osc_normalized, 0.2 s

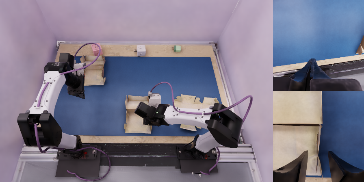R 166 -73 40, 49 3 -87, -2 -100 -5, 36. L 252 275 160, 20 -17 -97, -1 -99 17, 0. Camera -163 6 959, 48 0 -88, 0 -100 0

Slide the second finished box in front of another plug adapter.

[0.000, 0.000, 0.000, 0.000, 0.000, 0.000, 1.00, 0.000, 0.000, 0.000, 0.000, 0.000, 0.000, 1.00]
